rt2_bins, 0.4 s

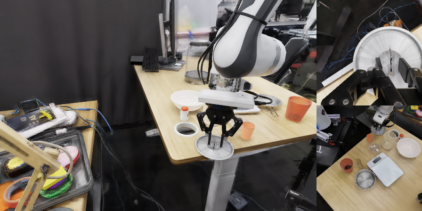R 424 91 25, -12 21 -97, 89 46 -1, 33. Camera 207 528 411, 65 -58 -48, -67 -74 -2

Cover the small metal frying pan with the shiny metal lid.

0 128 128 128 128 128 128 255
